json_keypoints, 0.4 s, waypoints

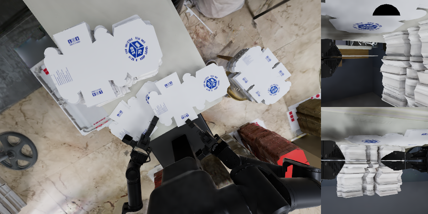R 145 -160 76, 95 30 0, 0 1 100, 2. L 244 -19 75, 54 -84 0, 0 0 100, 1. Camera 435 -162 781, -21 12 -97, -51 -86 0
{"right": {"points": [30.2, -196.3, 75.6, 144.6, -159.9, 64.8, 144.5, -159.7, 86.6]}, "left": {"points": [179.0, 82.0, 75.1, 243.6, -19.1, 85.8, 243.6, -19.1, 64.5]}}

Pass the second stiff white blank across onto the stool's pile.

{"right": {"points": [29.1, -205.1, 75.4, 144.2, -171.0, 65.3, 144.1, -170.8, 85.3]}, "left": {"points": [176.8, 86.4, 74.6, 240.8, -15.2, 99.6, 240.7, -15.2, 49.6]}}
